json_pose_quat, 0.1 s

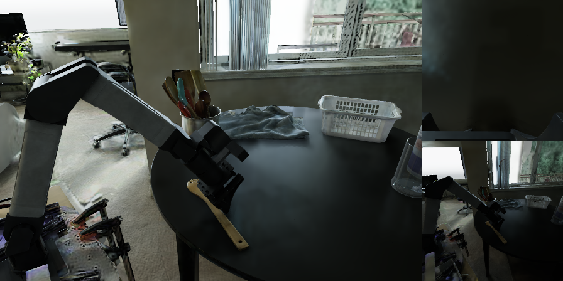R 431 -130 13, 58 -14 -80, -23 -97 0, 52. Camera 25 -575 518, 58 68 -46, 76 -65 -2
{"arm": {"position": [0.431, -0.130, 0.013], "rotation": [0.037, 0.943, -0.110, 0.312], "gripper": 0.052}}

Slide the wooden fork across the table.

{"arm": {"position": [0.408, -0.124, 0.006], "rotation": [0.024, 0.954, -0.077, 0.289]}}
